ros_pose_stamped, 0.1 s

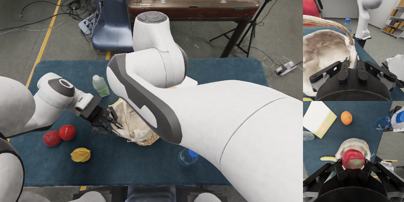R 405 12 267, -16 9 -98, -98 -12 15, 66. L 312 137 160, -42 -74 -52, -90 43 11, 21. Camera 131 -24 854, 41 2 -91, 1 -100 -2
right_pose: {position: {x: 0.4045, y: 0.0124, z: 0.2670}, orientation: {x: 0.743, y: -0.663, z: -0.088, w: 0.020}}
right_gripper: {position: 0.0664}
left_pose: {position: {x: 0.3117, y: 0.1365, z: 0.1601}, orientation: {x: 0.488, y: -0.724, z: 0.216, w: 0.438}}
left_gripper: {position: 0.0213}

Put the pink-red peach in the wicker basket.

right_pose: {position: {x: 0.4017, y: 0.0143, z: 0.2686}, orientation: {x: 0.739, y: -0.668, z: -0.089, w: 0.018}}
right_gripper: {position: 0.0270}
left_pose: {position: {x: 0.3117, y: 0.1370, z: 0.1630}, orientation: {x: 0.488, y: -0.722, z: 0.219, w: 0.439}}
left_gripper: {position: 0.0000}
